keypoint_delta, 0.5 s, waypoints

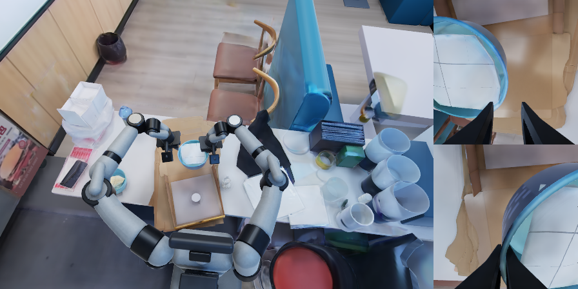R -29 996 562, -17 98 2, -97 -17 -19, 4. L -179 938 541, 17 99 3, -98 17 -6, 26. Camera 1186, 1 86 52, 100 -1 0

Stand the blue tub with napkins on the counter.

R500500500496499499505500501 L514544488510499500485503509
